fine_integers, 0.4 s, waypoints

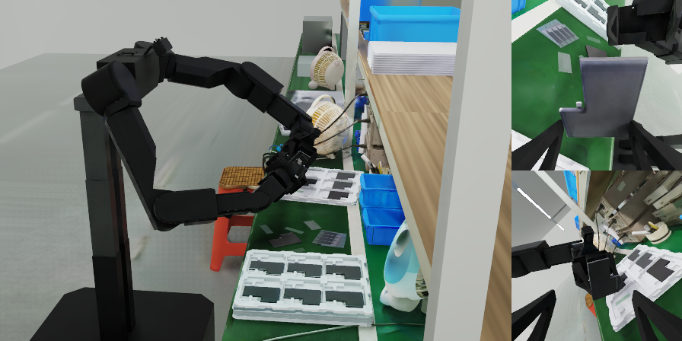R 496 -4 184, 32 94 12, 69 -15 -71, 77. L 500 129 131, -8 -89 -46, -82 -20 53, 65. Camera 579 -1760 805, -11 93 -34, 99 11 0
49599,-420,18352,-14826,-3370,-8995,7728,49998,12855,13103,18204,-10183,5198,6475

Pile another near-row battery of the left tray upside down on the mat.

50156,677,18622,-13333,-2713,-9001,7705,48367,7749,14326,17090,-8020,5806,5174
